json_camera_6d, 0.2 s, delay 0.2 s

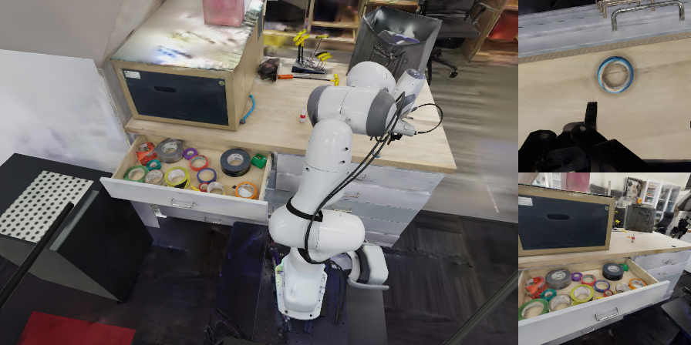R 529 -140 1265, -3 59 80, -95 -27 16, 68. Camera 973, 0 -63 -77
{"arm": {"position": [0.529, -0.140, 1.265], "rotation": [-0.315, 0.758, -0.571, -0.948, -0.272, 0.163], "gripper": 0.068}}

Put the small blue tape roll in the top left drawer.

{"arm": {"position": [0.537, -0.133, 1.259], "rotation": [-0.340, 0.728, -0.595, -0.940, -0.267, 0.211], "gripper": 0.068}}
